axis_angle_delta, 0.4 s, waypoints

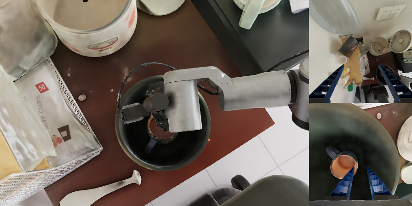R 354 -89 120, 19 10 -98, 95 -26 16, 37. L 530 214 687, 55 -10 -83, -16 -99 1, 101. Camera 208 13 1126, 15 -10 -98, -53 -85 0

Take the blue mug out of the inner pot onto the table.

right position: -0.4 0.0 -4.3; rotation: 0.24 0.97 -0.08 1.1; gripper: 0.0
